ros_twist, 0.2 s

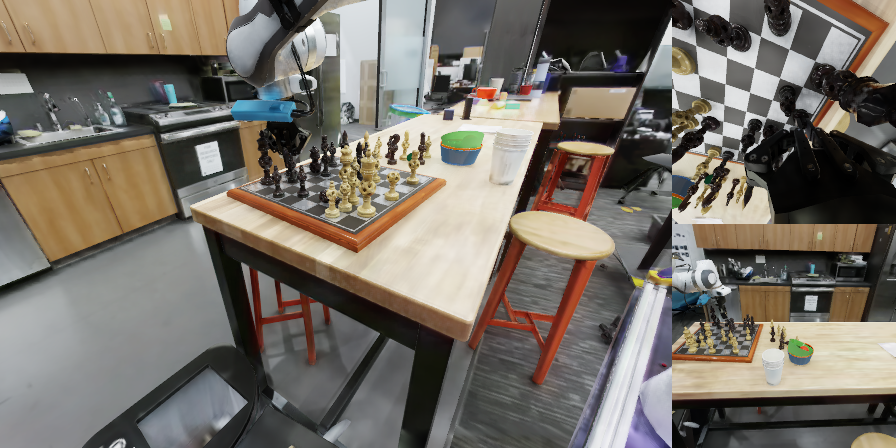R 770 24 51, 8 -16 -98, 88 47 0, 13. Camera 156 423 273, 65 -58 -49, -68 -74 -2

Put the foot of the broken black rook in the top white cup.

twist: {linear: {x: 0.003, y: 0.002, z: -0.001}, angular: {x: 0.01, y: -0.01, z: -0.02}}
gripper: {position: 0.000}
